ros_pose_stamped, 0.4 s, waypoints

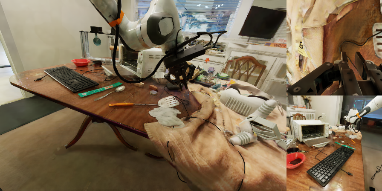R 658 -544 94, 25 -39 -89, -43 78 -46, 20. Camera 110 -599 294, 81 37 -45, 46 -88 9
pose: {position: {x: 0.6581, y: -0.5441, z: 0.0936}, orientation: {x: -0.246, y: 0.940, z: -0.225, w: 0.072}}
gripper: {position: 0.0198}

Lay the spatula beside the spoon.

pose: {position: {x: 0.5999, y: -0.4734, z: 0.0987}, orientation: {x: -0.021, y: 0.986, z: -0.150, w: 0.065}}
gripper: {position: 0.0291}
